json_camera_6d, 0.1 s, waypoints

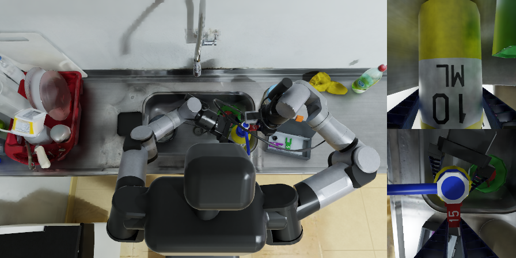R 268 -7 1053, -25 33 91, -4 -94 33, 19. L 218 35 1158, 84 43 33, 33 -89 31, 88. Camera 1218, 0 -33 -94
{"right": {"position": [0.268, -0.007, 1.053], "rotation": [-0.968, -0.043, -0.249, -0.043, -0.943, 0.330], "gripper": 0.019}, "left": {"position": [0.218, 0.035, 1.158], "rotation": [-0.424, 0.154, 0.892, 0.331, -0.891, 0.310], "gripper": 0.088}}

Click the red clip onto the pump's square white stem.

{"right": {"position": [0.259, -0.006, 1.053], "rotation": [-0.966, -0.053, -0.254, -0.035, -0.943, 0.331], "gripper": 0.000}, "left": {"position": [0.219, 0.036, 1.158], "rotation": [-0.422, 0.154, 0.893, 0.329, -0.892, 0.309], "gripper": 0.049}}
